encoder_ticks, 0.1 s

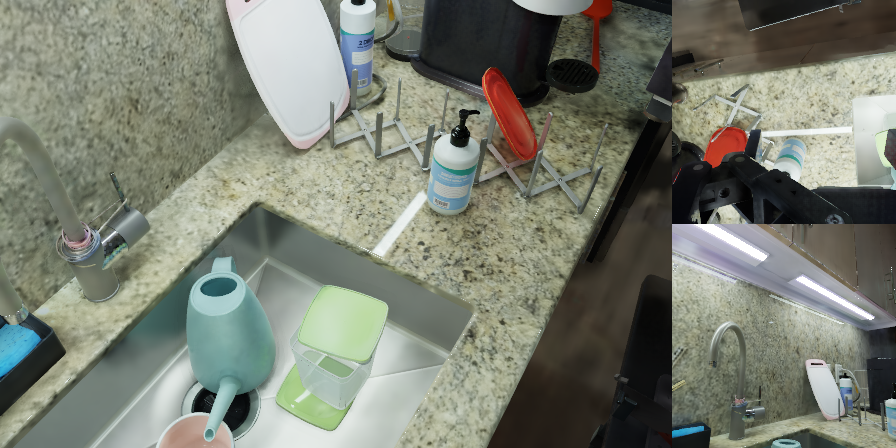R joints -12 -46 -3 -141 -15 97 3, 292 -143 550, -1 -22 -97, 27 94 -22, 88. Camera 359 401 871, 30 -59 -74, -89 -45 0
1914,1521,2015,439,1874,3156,2077,88

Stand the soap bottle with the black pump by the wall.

1907,1530,2022,427,1868,3184,2103,88
